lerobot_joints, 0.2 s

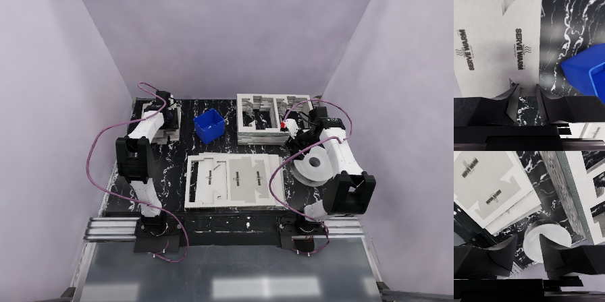R joints -3 83 74 -68 -25 -57, 286 -275 169, 24 40 -89, 85 -53 -1, 55. L joints -3 110 89 -36 -7 -6, 461 300 115, 54 8 -84, 11 -99 -2, 38. Camera -191 35 956, 52 -2 -85, 0 -100 2
{"right_j1.pos": -2.9, "right_j2.pos": 83.3, "right_j3.pos": 74.1, "right_j4.pos": -67.9, "right_j5.pos": -25.0, "right_j6.pos": -57.3, "right_grip.pos": 62, "left_j1.pos": -3.0, "left_j2.pos": 109.9, "left_j3.pos": 89.3, "left_j4.pos": -36.3, "left_j5.pos": -6.5, "left_j6.pos": -5.8, "left_grip.pos": 43}

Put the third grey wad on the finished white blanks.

{"right_j1.pos": -2.9, "right_j2.pos": 83.3, "right_j3.pos": 74.1, "right_j4.pos": -67.9, "right_j5.pos": -25.0, "right_j6.pos": -57.3, "right_grip.pos": 61, "left_j1.pos": -2.3, "left_j2.pos": 112.3, "left_j3.pos": 84.9, "left_j4.pos": -21.8, "left_j5.pos": -3.2, "left_j6.pos": -4.2, "left_grip.pos": 0}
